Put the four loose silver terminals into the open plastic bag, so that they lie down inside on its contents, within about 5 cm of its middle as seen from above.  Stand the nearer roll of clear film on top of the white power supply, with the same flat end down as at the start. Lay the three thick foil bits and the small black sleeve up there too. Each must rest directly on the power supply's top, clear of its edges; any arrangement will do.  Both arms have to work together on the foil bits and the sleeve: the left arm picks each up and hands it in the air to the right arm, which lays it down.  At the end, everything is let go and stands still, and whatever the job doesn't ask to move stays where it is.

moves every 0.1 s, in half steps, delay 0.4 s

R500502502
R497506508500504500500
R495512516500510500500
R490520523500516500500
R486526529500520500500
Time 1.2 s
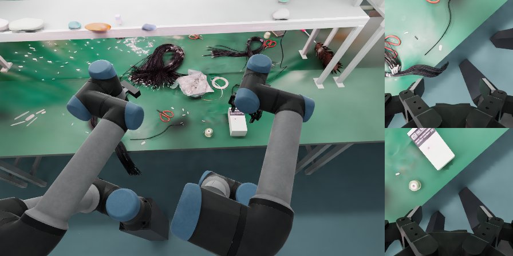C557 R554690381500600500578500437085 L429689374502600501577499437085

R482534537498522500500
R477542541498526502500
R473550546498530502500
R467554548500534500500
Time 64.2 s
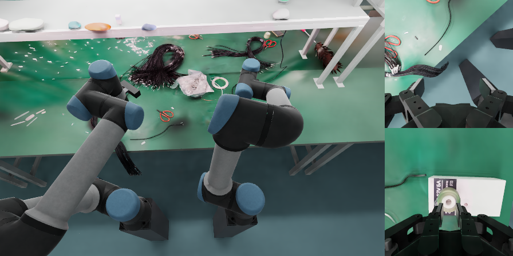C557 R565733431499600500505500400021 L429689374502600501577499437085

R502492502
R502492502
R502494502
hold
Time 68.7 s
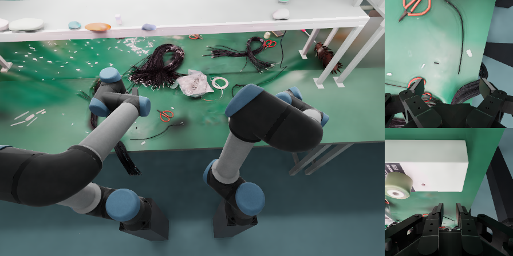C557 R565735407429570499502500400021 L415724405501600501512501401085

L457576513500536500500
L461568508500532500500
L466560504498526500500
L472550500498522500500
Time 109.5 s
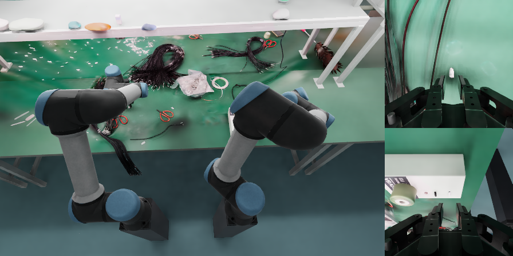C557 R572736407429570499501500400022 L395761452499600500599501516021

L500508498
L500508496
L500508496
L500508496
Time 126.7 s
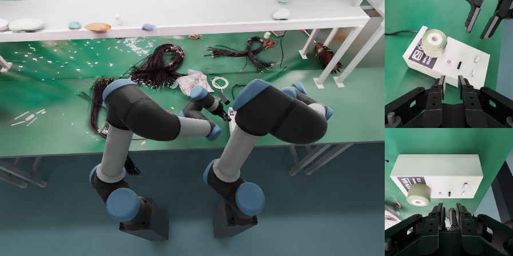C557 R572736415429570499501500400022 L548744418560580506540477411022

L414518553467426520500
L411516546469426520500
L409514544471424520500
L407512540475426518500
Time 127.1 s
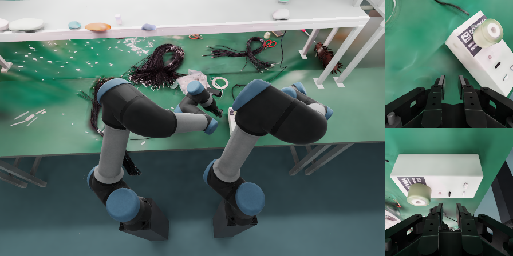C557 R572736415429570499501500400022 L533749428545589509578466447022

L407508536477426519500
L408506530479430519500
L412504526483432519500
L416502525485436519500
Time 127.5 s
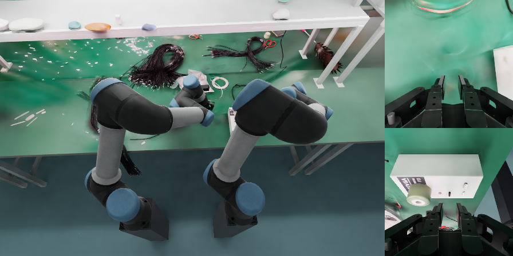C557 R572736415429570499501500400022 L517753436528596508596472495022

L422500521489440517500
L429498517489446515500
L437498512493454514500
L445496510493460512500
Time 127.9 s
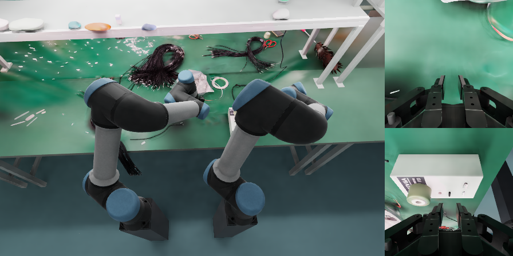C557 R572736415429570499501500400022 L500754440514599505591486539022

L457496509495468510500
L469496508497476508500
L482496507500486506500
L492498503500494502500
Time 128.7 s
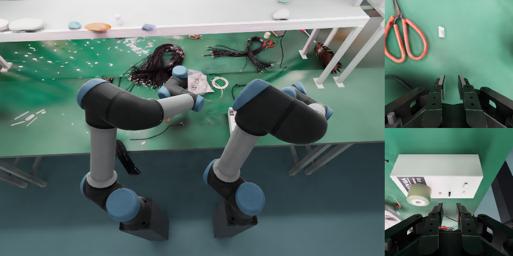C557 R572736415429570499501500400022 L484754443500600500568501574022

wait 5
L469512518
L409532548
L382540560
L419526539
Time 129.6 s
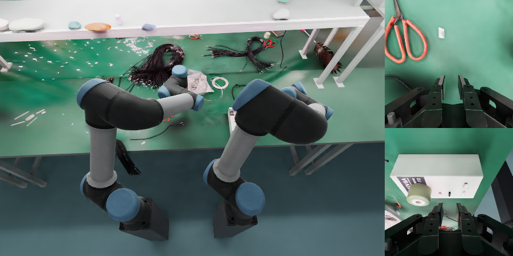C557 R572736415429570499501500400022 L484753443500600500567500574022

L475508512
hold
hold
hold
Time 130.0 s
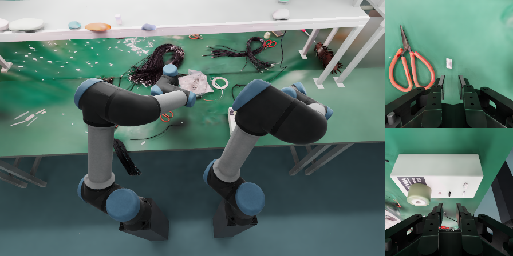C557 R572736415429570499501500400022 L468759451500600500567500574022

hold
L500506498
L500510498
L500512498
L500512500
L500510498
L500510498
L500508498
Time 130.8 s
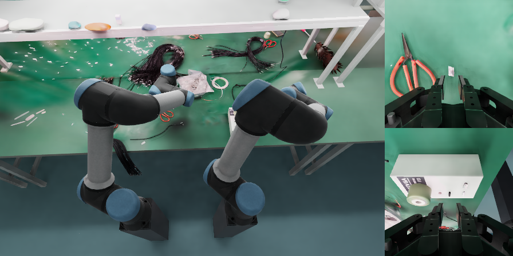C557 R572736415429570499501500400022 L468759452500600500567500574022

L498508498
L498508498
L498510498
L498510498
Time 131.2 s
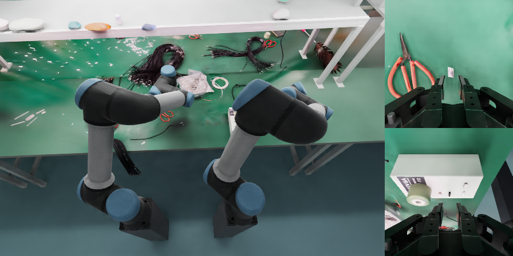C557 R572736415429570499501500400022 L468761452500600500567500574022

L498510496
L498510496
L498510496
L498510498
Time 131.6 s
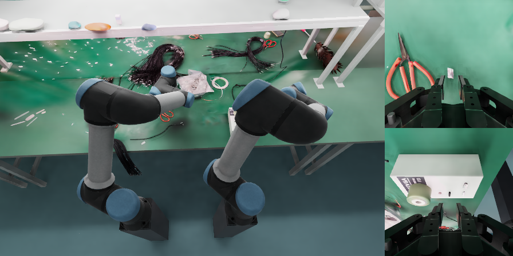C557 R572736415429570499501500400022 L468762452500600500567500574022

L498510498
L498510496
L498506496
L498504496
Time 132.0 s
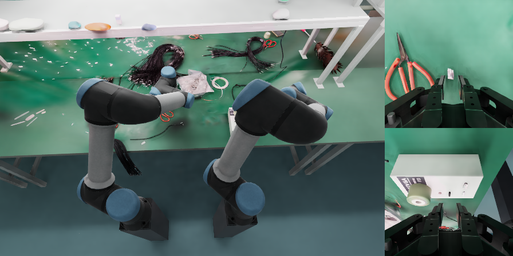C557 R572736415429570499501500400022 L468762452500600500567500574022

hold
hold
hold
hold
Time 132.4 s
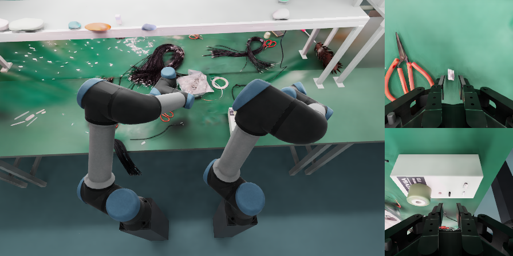C557 R572736415429570499501500400022 L468764451500600500567500574022

hold
hold
L500502500
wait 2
L500500500500500500479
L500500500500500500479
L500500500500500502480
L500500500500500502491
L500500500500500500491
L500500500500500500491
hold
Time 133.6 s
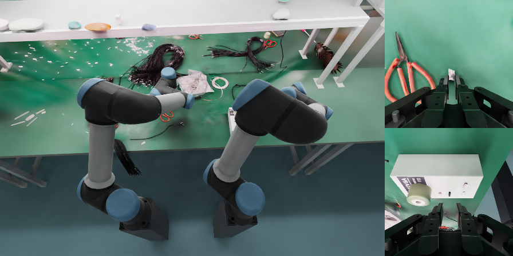C557 R572736415429570499501500400022 L468764451500600500567500574010

hold
hold
hold
L500488500
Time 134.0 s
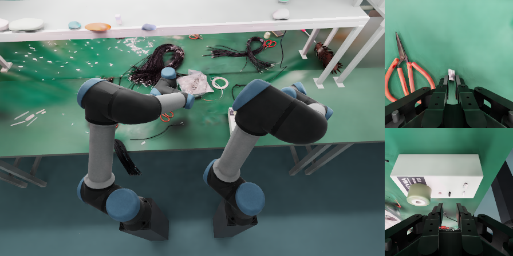C557 R572736415429570499501500400022 L468764451500600500567500574010

L500476500
L500466500
L502474502
L502484504
L502492504
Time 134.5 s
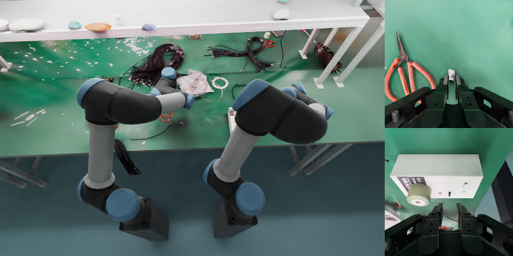C557 R572736415429570499501500400022 L468763451499600500567501574010

L502492504
L502494504
L502496502
hold
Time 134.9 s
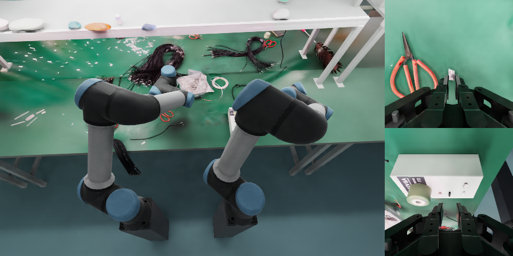C557 R572736415429570499501500400022 L468760451499600499567501574010

hold
hold
hold
L508498499500504498491
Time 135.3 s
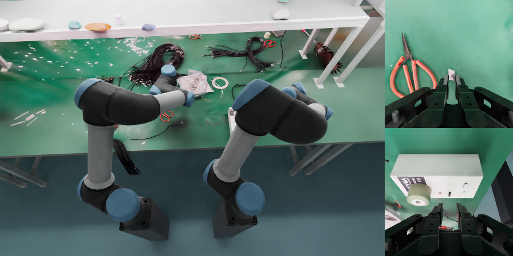C557 R572736415429570499501500400022 L468759451499600500567501574010

L528494496502516494491
L559488492507534488491
L589484484511552485491
L614478475515564483491
L628472468517574481491
L635466461519578479491
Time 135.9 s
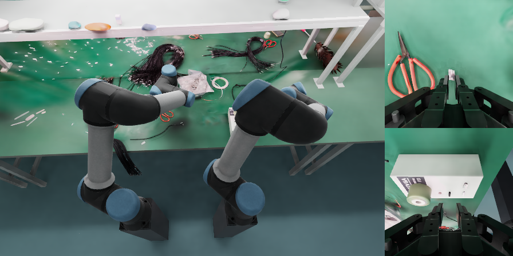C557 R572736415429570499501500400022 L471759451501600501572498570010

L633464453522582477491
L628464446523578479491
L616466445525572482491
L597468450523562485491
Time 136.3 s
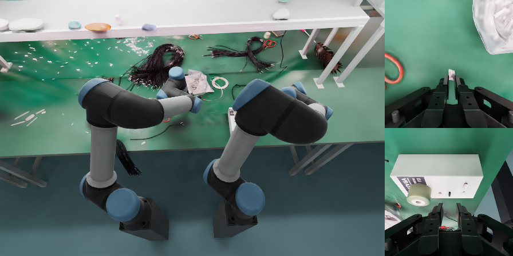C557 R572736415429570499501500400022 L494753446516598508594482528010

L575474459517548487491
L546484471510530493491
L521494485504514496491
L504500494
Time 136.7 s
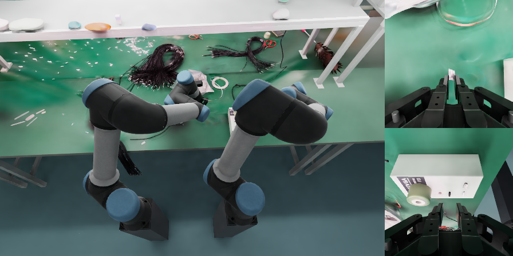C557 R572736415429570499501500400022 L516747437533594512593470480010

hold
hold
hold
L504502498500502500491
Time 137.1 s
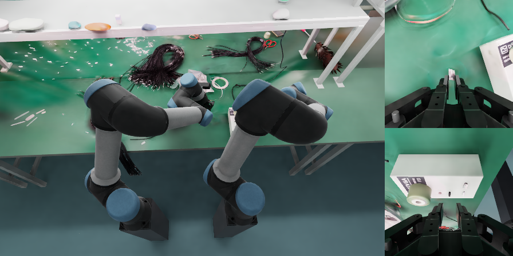C557 R572736415429570499501500400022 L522745433537592511589468467010

L518502495504512496491
L539502492510526493491
L559502488517540489491
L575502481523550487491
L588500474527558486491
L596498468531564484491
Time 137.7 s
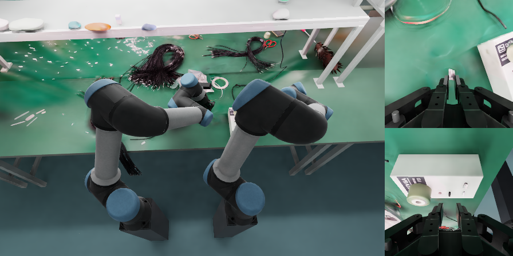C557 R572736415429570499501500400022 L524744433540591511585467460010

L597498464533566484491
L597498460537566482491
L591496458537564480491
L585496455537560480491
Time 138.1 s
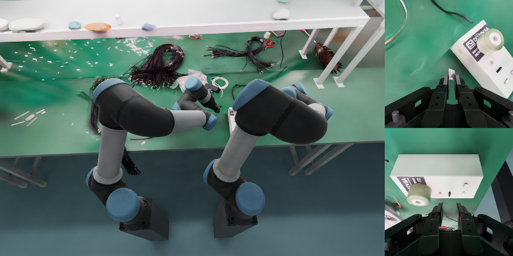C557 R572736415429570499501500400022 L537744429550586510567469432010

L573496457533552484491
L561498462531544486491
L546498471523532489491
L529500482514520493491
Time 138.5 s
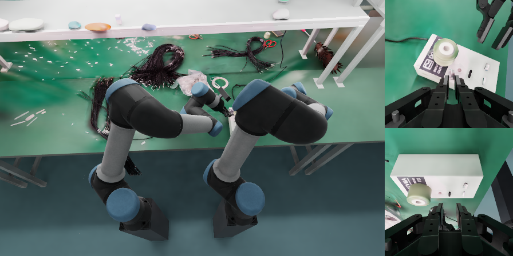C557 R572736415429570499501500400022 L555743421565576505526485405010

L515502491506508498491
L506504498
L502504500
hold
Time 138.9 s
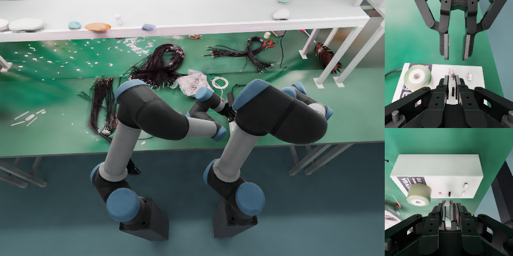C557 R572736415429570499501500400022 L563742416570571502504499400009

L502504500
L502504500
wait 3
R498504500
R494506500
R492506499
R492506499
R494506500
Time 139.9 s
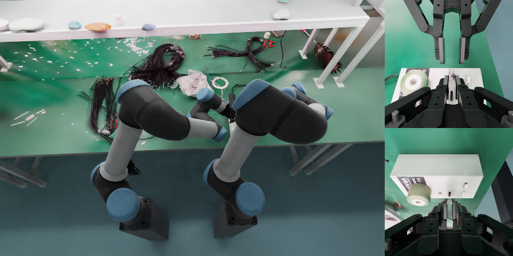C557 R572736415429570499501500400022 L565742415571571502502500400009

R494506500
R496504500
R494504500
R494506500
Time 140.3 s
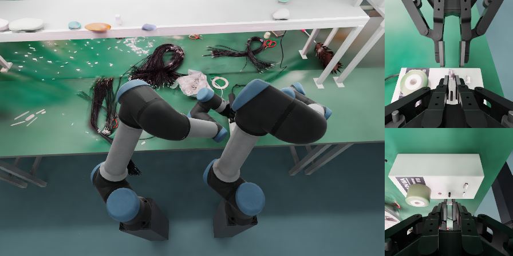C557 R571737415429570499501500400022 L565742415571571502502500400009

R494506500
R496506500
R494506500
R494506500
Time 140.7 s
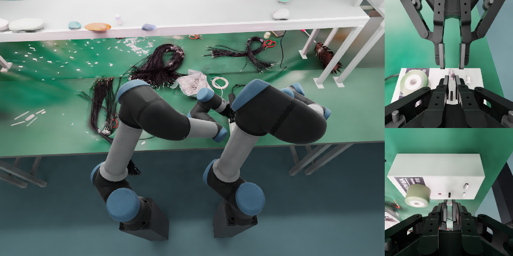C557 R571737415429570499501500400022 L565742415571571502502500400009

R494506500
R494506502
R496504500
R496504500
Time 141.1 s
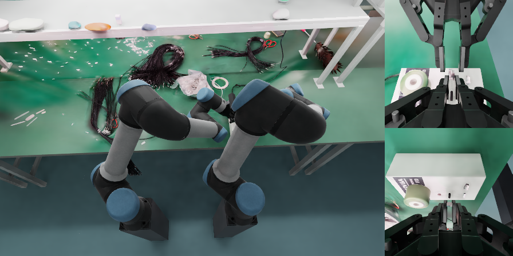C557 R570738415429570499501500400022 L565742415571571502502500400009

hold
hold
hold
hold
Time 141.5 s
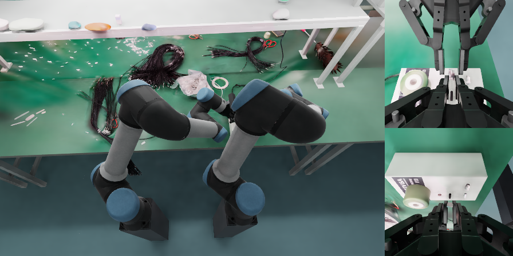C557 R569739415429570499501500400022 L565742415571571502502500400009

R500500500500500500478
R500500500500500500478
R500500500500500500481
R500500500500500500492
R500500500500500500491
R500500500500500500491
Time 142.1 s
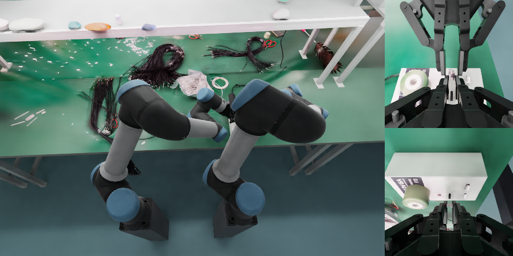C557 R569739415429570499501500400008 L565742415571571502502500400009

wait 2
L500500500500500498514
L500498500500500498512
L500498498500500500512
hold
L492494499
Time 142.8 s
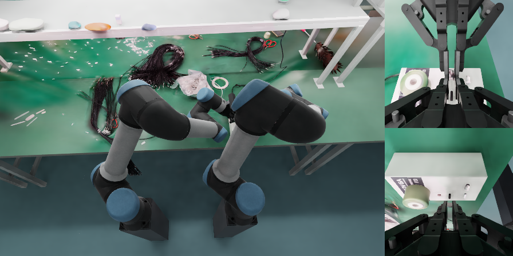C557 R569739415429570499501500400009 L565742416571571502502500400009

L486488501
L482486501
L482486499
L486490499
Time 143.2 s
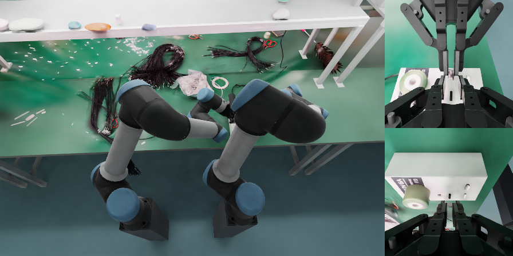C557 R569739415429570499501500400009 L565742415571571502502500400022

R500506500 L488492499
R500510500 L492494499
R500514500 L492494499
R500512500 L494494500
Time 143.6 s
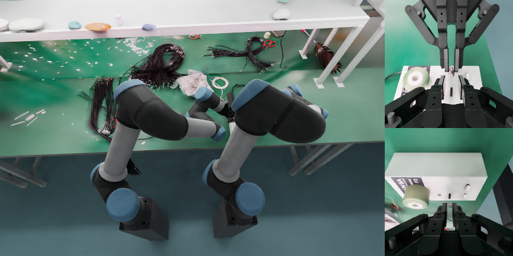C557 R569739415429570499501500400009 L562740415571571502502500400022

R500512500 L494494500
R500510500 L494494500
R500508500 L494496500
R500508500 L494496500
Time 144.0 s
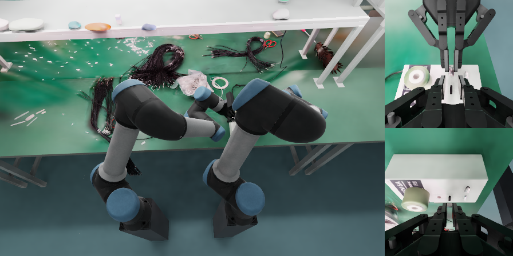C557 R569741415429570499501500400009 L561740415571571502502500400022

R502508500 L494496500
R502508500 L496496500
R500506502 L496498500
R500506500
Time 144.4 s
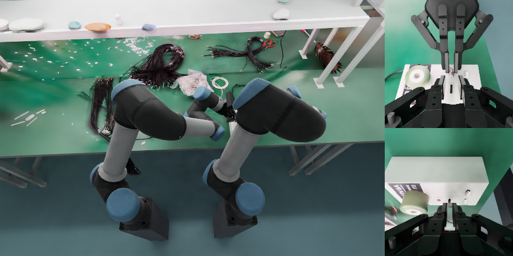C557 R569742415429570499501500400009 L561740415571571502502500400022

R500506500 L498498500
R502506500 L498498500
R502506500
R502506500 L498498500
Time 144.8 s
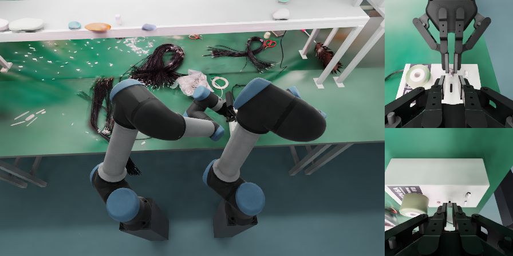C557 R569743415429570499501500400009 L560739415571571502502500400022

R502506500
R502508500 L498498500
R502508500 L498498500
R502506500
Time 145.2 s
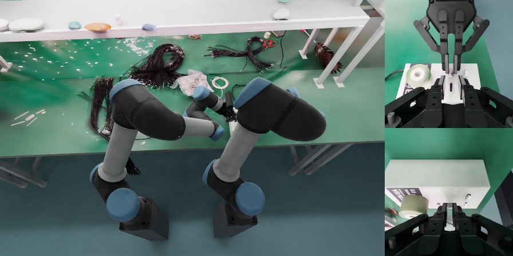C557 R569744415429570499501500400009 L560739415571571502502500400022

hold
hold
hold
hold
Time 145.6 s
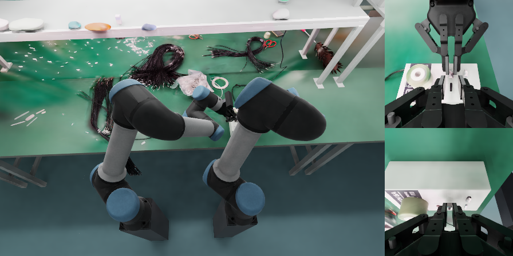C557 R569745415429570499501500400009 L559738415571571502502500400022

R500500500500500500514
R500500500500500500513
R500500500500500500513
hold
R500486500 L490492499
R500474500 L482484501
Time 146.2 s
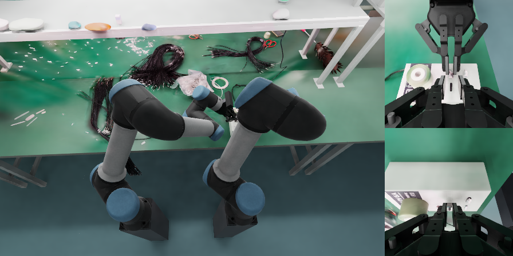C557 R569746415429570499501500400019 L559738415571571502502500400022

R502466500 L476476500
R502464502 L478476501
R502474502 L486484499
R506472504500500498521 L490486499500500500521
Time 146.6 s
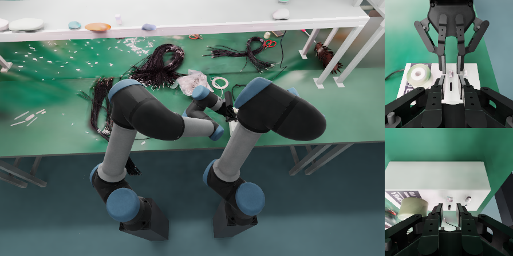C557 R569744415429570499501500400022 L558737415571571502502500400022

R508472503500500498521 L490486499500500500521
R510462503500500498519 L486480499500500500520
R510462503502500500506 L486480501500500500508
R510466505 L488482501
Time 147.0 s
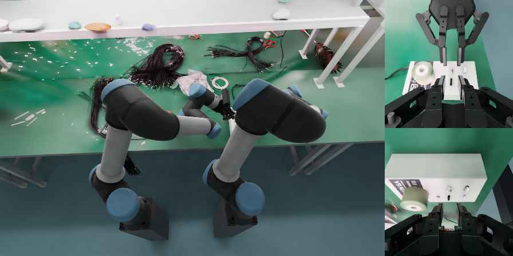C557 R569740415429570499501499400023 L555734415571571502502500400022

R510466505 L488482499
R510464503 L488482499
R512460503 L488480499
R512462503 L488480501
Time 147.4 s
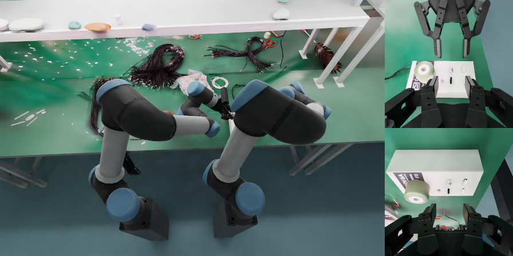C557 R570734415428570499501499400043 L552730415571571502502500400042

R510466503 L488482499
R506478502 L492490499
R504488502
R504494502
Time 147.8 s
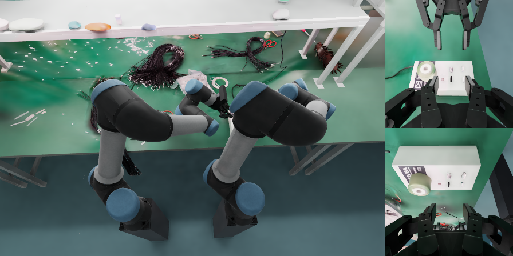C557 R572728415428570499501499400043 L550727415571571502502500400042

R504494502
R502496502
hold
hold
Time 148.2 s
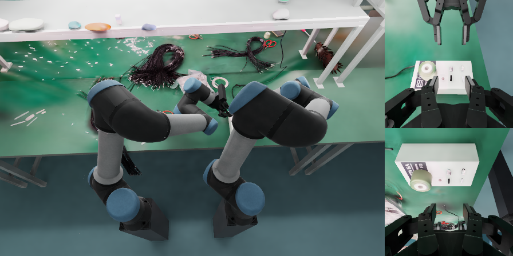C557 R572726415428570499501499400043 L549725415571571502502500400042

hold
hold
hold
hold
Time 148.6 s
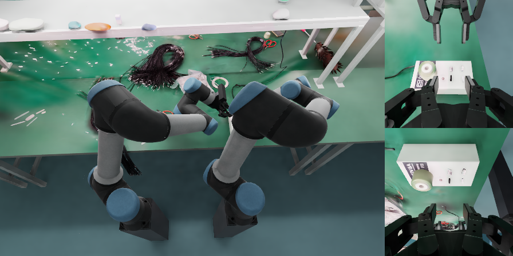C557 R573726415429570499501500400043 L549725415571571502502500400042

hold
hold
hold
hold
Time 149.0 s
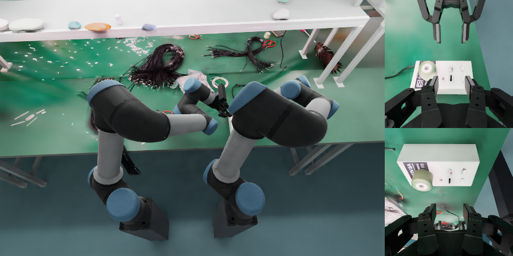C557 R573726415429570499501500400043 L549725415571571502502500400042

hold
hold
hold
